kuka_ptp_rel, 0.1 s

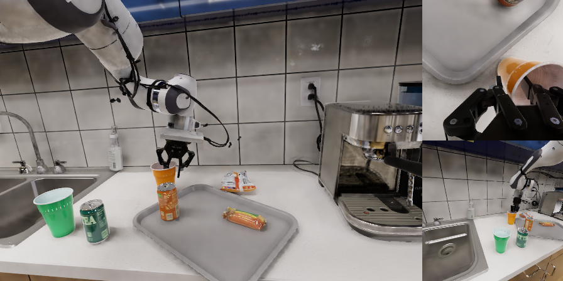R joints -6 47 0 -80 14 120 -39, 698 -26 83, -10 21 -97, -39 89 24, 36. Camera 0 -347 395, 94 23 -26, 22 -97 -7

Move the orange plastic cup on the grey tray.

PTP_REL {A1 0.08, A2 0.03, A3 -0.09, A4 0.06, A5 0.10, A6 -0.02, A7 -0.04}
